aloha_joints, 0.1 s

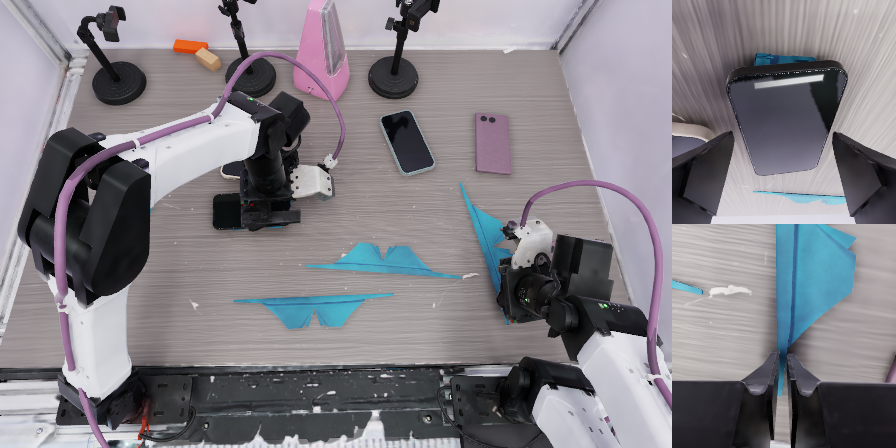R joints -11 48 16 -31 -9 -18, 163 -318 17, 46 8 -89, 18 -98 0, 8. L joints -32 124 91 -58 1 53, 337 129 25, -3 0 -100, -100 -9 3, 86. Camera 15 -13 709, 38 -1 -92, 0 -100 1
[-0.563, 2.157, 1.580, -1.012, 0.019, 0.929, 0.99, -0.188, 0.833, 0.279, -0.547, -0.158, -0.315, 0.09]

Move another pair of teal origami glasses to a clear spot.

[-0.569, 2.074, 1.574, -1.014, 0.016, 0.925, 0.99, -0.188, 0.833, 0.279, -0.547, -0.158, -0.315, 0.00]
